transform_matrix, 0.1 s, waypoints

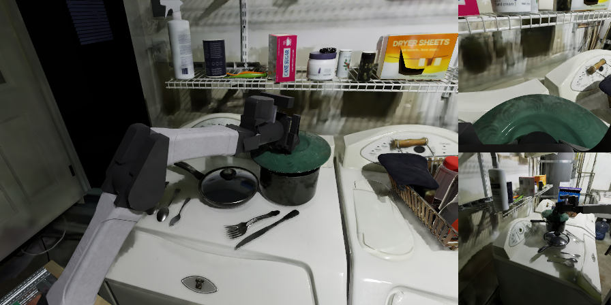R 658 -188 184, 94 -27 -21, -27 -96 2, 49. Camera -14 -373 542, 74 44 -50, 49 -87 -5
matrix: 0.207 -0.271 0.940 0.658 -0.043 -0.962 -0.268 -0.188 0.977 0.015 -0.211 0.184; gripper: 0.049

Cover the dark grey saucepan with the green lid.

matrix: 0.263 -0.284 0.922 0.651 -0.065 -0.959 -0.277 -0.194 0.962 0.013 -0.271 0.143; gripper: 0.007
